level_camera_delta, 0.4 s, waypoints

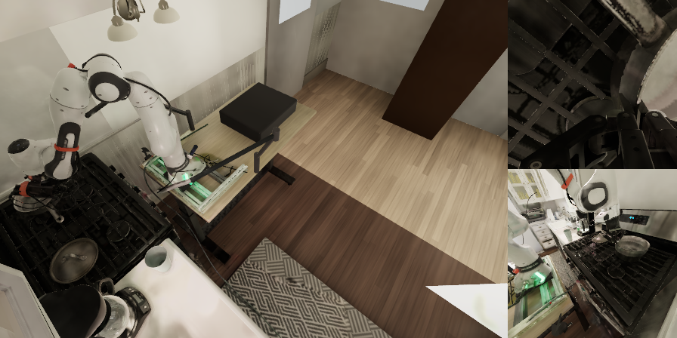R -926 978 607, -21 98 0, -98 -21 -4, 6. Camera 1116, 0 79 61, 100 0 0

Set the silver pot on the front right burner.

R499478498499498503494
